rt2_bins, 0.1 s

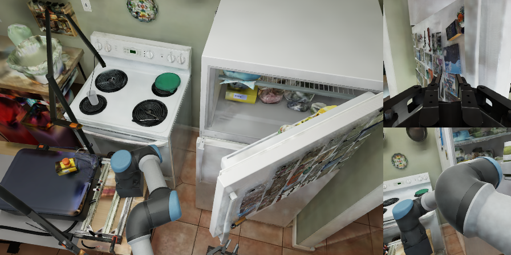R 495 -494 385, 59 81 -1, -81 59 1, 22. Camera 326 -713 1481, 4 58 -81, 100 -6 0

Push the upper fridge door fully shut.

0 127 130 128 128 128 128 188
